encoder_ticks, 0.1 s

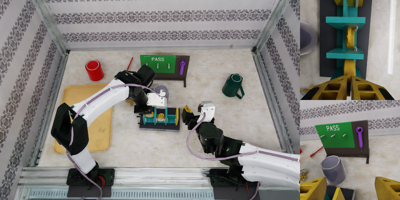R joints 64 48 18 15 50 20, 233 -130 204, 96 21 -16, 18 -97 -16, 55. L joints -39 96 81 -61 13 52, 254 52 147, 4 -31 -95, -100 3 -5, 4. Camera -185 17 963, 51 3 -86, 1 -100 -3
2771,2590,2253,2223,2612,2276,55,1600,3145,2971,1350,2198,2638,4

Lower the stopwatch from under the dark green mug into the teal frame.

2771,2590,2253,2223,2612,2276,54,1598,3151,2975,1350,2196,2641,0
